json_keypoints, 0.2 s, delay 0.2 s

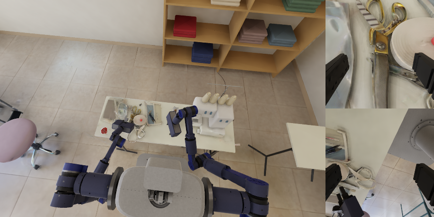R 394 -21 241, 0 19 -98, -94 -33 -7, 67. L 487 321 65, 71 -13 -70, -17 -99 1, 60. Camera 19 9 1312, 44 3 -90, 11 -99 2
{"right": {"points": [393.8, -43.4, 358.6, 434.9, -6.6, 243.6, 353.4, -35.3, 237.8]}, "left": {"points": [402.0, 335.7, 148.8, 480.0, 281.3, 65.4, 493.3, 359.8, 64.7]}}

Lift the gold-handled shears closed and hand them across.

{"right": {"points": [393.9, -43.6, 358.4, 434.3, -7.0, 243.3, 354.0, -35.1, 237.8]}, "left": {"points": [401.0, 337.4, 146.7, 479.3, 283.3, 63.4, 492.3, 362.0, 62.7]}}
